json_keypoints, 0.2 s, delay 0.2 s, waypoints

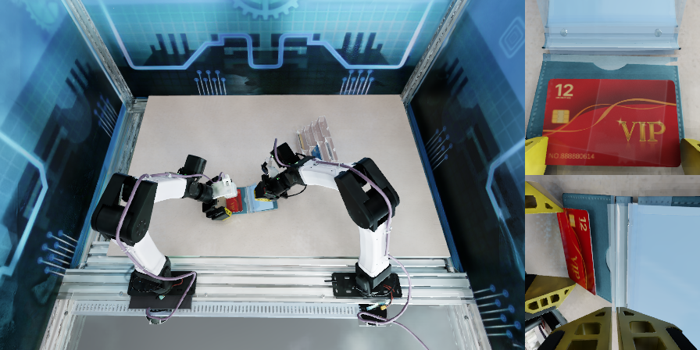R 274 24 40, -13 69 -72, 11 -71 -70, 3. L 273 130 13, 10 -61 -78, -99 -16 0, 84. Camera -159 -6 953, 50 1 -87, 1 -100 -1
{"right": {"points": [288.8, -58.5, 126.5, 272.4, 32.0, 48.4, 275.0, 15.7, 32.5]}, "left": {"points": [261.1, 204.0, 107.0, 221.2, 122.2, 13.0, 324.2, 138.5, 12.9]}}

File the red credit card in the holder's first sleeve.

{"right": {"points": [288.1, -57.5, 127.2, 272.5, 32.4, 48.5, 274.5, 18.2, 34.5]}, "left": {"points": [263.6, 187.2, 116.1, 229.0, 108.9, 19.8, 321.4, 123.5, 20.2]}}
